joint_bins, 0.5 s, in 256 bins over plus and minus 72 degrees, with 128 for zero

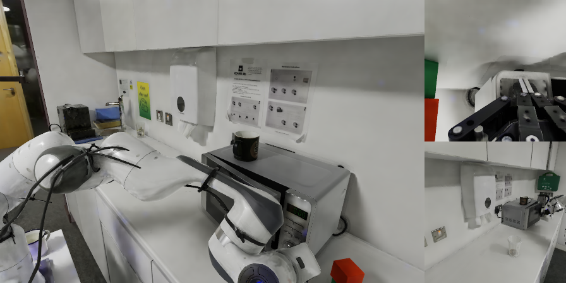R joints -40 54 -23 -68 83 113 -109, 614 -566 43, 79 23 -57, -28 96 1, 1. Camera 107 -793 577, 63 71 -32, 75 -66 2

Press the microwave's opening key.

127 123 127 121 127 125 125 0
